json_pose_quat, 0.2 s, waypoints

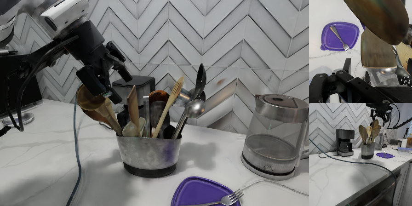R 522 -141 306, 40 -36 -84, 89 37 27, 87. Camera 224 -418 436, 78 50 -38, 54 -84 -2
{"arm": {"position": [0.522, -0.141, 0.306], "rotation": [0.278, 0.562, 0.779, -0.029], "gripper": 0.087}}

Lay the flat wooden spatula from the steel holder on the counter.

{"arm": {"position": [0.534, -0.148, 0.289], "rotation": [0.277, 0.566, 0.776, -0.028]}}
